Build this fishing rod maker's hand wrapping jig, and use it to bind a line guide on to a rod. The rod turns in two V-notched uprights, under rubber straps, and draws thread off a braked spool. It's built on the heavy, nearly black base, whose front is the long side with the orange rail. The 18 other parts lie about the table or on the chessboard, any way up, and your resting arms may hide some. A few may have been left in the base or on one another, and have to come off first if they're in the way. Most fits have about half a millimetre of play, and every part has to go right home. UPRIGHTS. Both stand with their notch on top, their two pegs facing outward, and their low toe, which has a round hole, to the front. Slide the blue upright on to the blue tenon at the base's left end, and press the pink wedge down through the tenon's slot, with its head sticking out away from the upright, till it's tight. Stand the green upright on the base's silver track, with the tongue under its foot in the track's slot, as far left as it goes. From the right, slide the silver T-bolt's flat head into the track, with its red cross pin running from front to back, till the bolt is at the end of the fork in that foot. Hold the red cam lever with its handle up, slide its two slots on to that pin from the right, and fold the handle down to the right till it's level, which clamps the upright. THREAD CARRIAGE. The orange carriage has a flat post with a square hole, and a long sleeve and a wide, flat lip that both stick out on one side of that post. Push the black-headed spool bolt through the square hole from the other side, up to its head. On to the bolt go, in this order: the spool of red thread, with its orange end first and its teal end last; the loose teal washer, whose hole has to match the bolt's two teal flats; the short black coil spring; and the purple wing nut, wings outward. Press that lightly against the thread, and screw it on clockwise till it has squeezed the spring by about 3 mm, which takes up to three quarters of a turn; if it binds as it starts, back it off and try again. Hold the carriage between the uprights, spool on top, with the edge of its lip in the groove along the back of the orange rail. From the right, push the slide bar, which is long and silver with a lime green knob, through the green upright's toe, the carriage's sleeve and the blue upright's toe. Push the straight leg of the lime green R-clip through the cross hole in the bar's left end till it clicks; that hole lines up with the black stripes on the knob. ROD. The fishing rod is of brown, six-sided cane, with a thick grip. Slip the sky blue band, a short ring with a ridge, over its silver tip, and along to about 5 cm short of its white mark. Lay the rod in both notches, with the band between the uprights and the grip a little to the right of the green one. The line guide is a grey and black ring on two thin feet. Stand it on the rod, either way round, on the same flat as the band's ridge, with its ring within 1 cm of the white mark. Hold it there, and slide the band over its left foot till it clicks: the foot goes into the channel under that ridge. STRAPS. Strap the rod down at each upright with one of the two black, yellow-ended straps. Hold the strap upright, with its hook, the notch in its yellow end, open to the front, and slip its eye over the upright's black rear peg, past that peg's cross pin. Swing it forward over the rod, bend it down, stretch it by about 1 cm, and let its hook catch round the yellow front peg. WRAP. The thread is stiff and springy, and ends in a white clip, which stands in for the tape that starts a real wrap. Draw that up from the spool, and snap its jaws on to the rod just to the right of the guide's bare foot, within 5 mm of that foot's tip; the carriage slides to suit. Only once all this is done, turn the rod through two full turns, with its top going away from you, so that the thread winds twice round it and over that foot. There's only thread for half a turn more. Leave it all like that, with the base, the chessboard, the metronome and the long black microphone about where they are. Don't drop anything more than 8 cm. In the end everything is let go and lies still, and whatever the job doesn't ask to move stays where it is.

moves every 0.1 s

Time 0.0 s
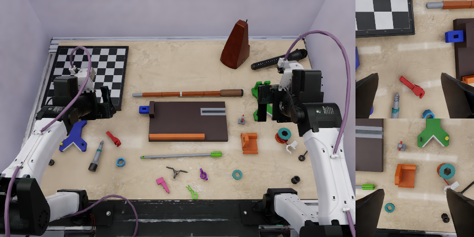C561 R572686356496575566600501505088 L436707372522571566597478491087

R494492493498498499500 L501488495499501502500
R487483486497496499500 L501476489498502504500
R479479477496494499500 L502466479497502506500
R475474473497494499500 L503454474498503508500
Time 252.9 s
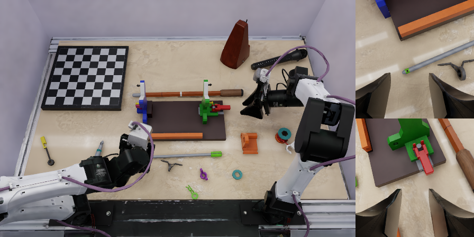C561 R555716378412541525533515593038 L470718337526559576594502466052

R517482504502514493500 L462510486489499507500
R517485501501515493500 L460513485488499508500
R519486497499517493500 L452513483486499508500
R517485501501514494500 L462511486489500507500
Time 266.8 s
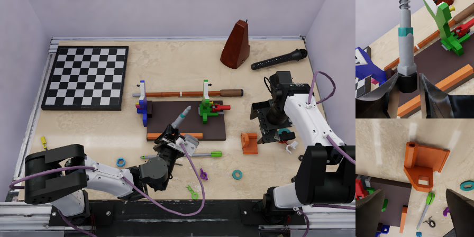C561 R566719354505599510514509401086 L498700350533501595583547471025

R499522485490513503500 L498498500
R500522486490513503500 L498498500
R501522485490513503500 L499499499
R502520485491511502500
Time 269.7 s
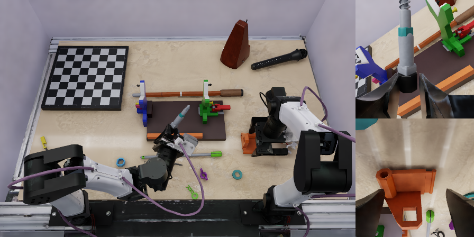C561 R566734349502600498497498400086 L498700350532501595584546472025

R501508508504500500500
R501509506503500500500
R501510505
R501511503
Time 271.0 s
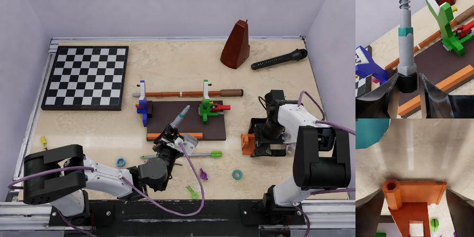C561 R566739350502600500497500400086 L498700350532501595584546471025

hold
hold
hold
R500500499500500500480
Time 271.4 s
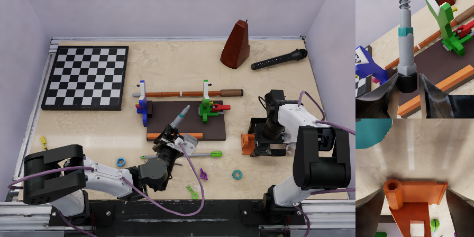C561 R566739350502600501497501400084 L498700350532501595584546471025

R500500499500500500480
R500500499500500500485
R500500499500500500489
R500500499500500500489
R500500499500500500489
R500492499
R500484499
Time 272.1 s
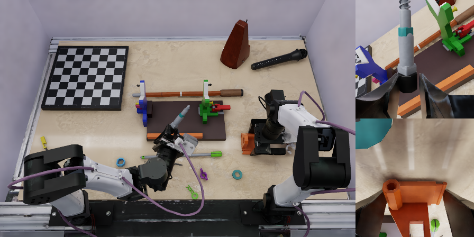C561 R566739350502600501497501400078 L498700350532501595584546471025

R500477500
R500470502
R500472507
R500477509503500500490
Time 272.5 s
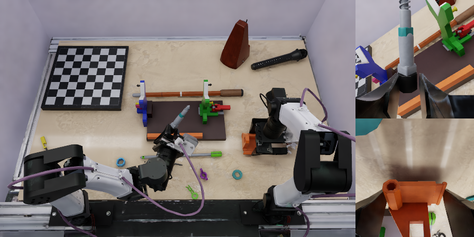C561 R566735349502600499497499400078 L498700350532501595584546471025

R500484507
R500487506
R500488508503500500490
R500488509504500500490
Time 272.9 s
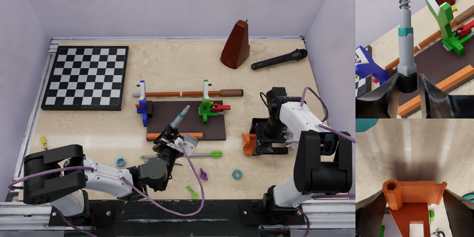C561 R566734349502600498497498400078 L498700350532501595584546471025

R500489509504500500490
R500492506
R500495503
hold
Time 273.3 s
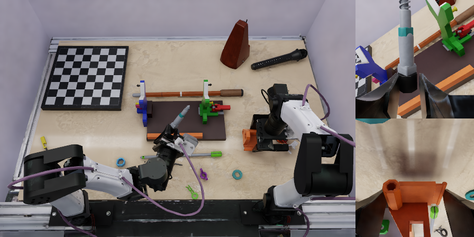C561 R567731351502600501497501400078 L498700350532501595584546471025

hold
hold
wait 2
R502491504502498494490
R505481507503496487490
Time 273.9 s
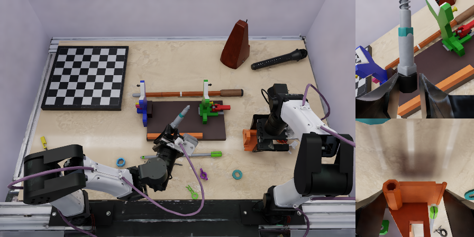C561 R567730351504600501498501400078 L498700350532501595584546471025

R511476515505494481490
R516475520506493476490
R525482524505494474490
R530488526504495472490
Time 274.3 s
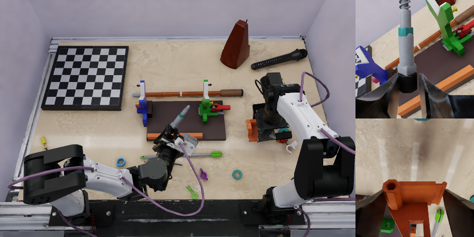C561 R570722358523597511506510401078 L498700350532501595584546471025

R534493530504495471490
R536497533503494470490
R537498536504493470490
R538497542506493470490
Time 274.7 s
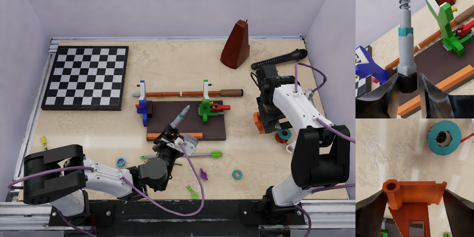C561 R579721365543589513512509401078 L498700350532501595584546471025

R530497535506494477490
R530496537506494477490
R531494540507494476490
R527495536506495479490
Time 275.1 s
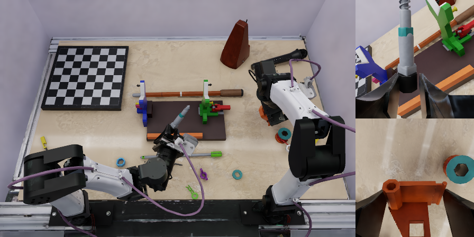C561 R587720375560577521521510403078 L498700350532501595584546471025

R529495539507495477490
R532493541507495476490
R528493536507496479490
R531492539507496477490
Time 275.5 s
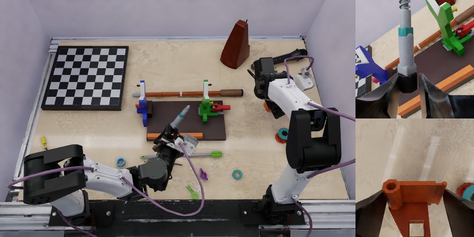C561 R594720383570565528529509405078 L498700350532501595584546471025

R532490541508496475490
R528491535507497478490
R529493536508497477490
R531493536508496475490
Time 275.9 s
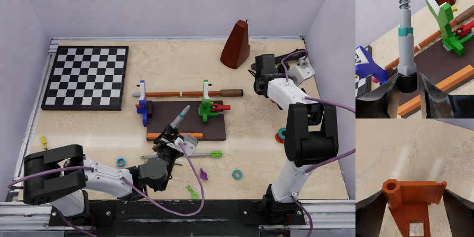C561 R601717394579550536537509407078 L498700350532501595584546471025

R533497537508496472490
R534501536508496470490
R531503533509496469490
R528501531511495469490
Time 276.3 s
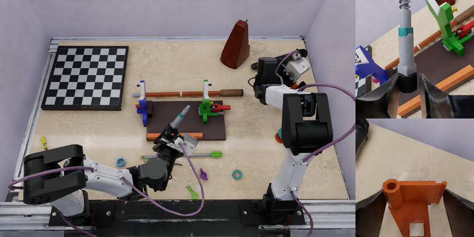C561 R609720404585530543545502411078 L498700350532501595584546471025

R523502526512495471490
R519504521513495473490
R515505514512496476490
R511506506511498481490
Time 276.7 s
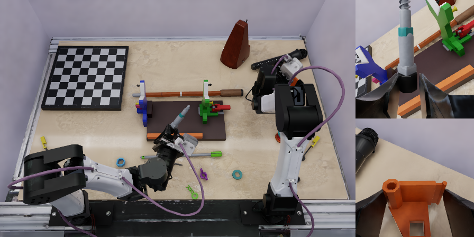C561 R614725411586510549550496413078 L498700350532501595584546471025

R507503501510499487490
R504497498510499492490
R503492497509499496490
R502497497508500498490
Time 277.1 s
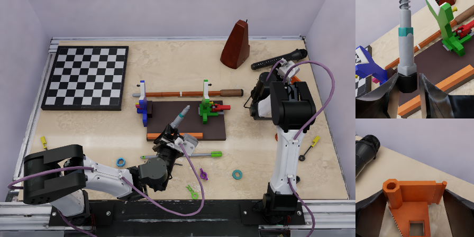C561 R615725412587501550550496414078 L498700350532501595584546471025

R501507495505500499490
R501513495503499499490
R501515495
R501511495
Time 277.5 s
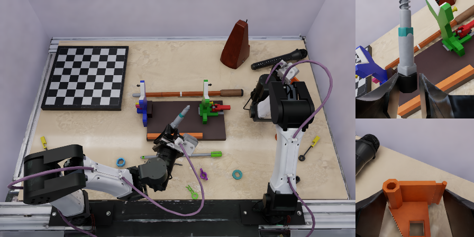C561 R615727412587500550550497413078 L498700350532501595584546471025

R500507496
R501504496503499499490
R500505496
R500505496
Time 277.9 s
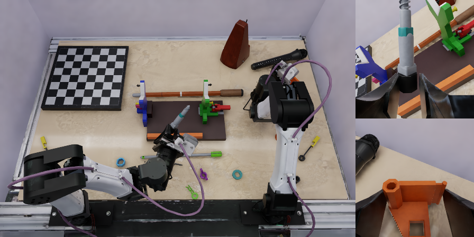C561 R615727412587499550550497413078 L498700350532501595584546471025

R500506496
R500505496
R500503497
hold
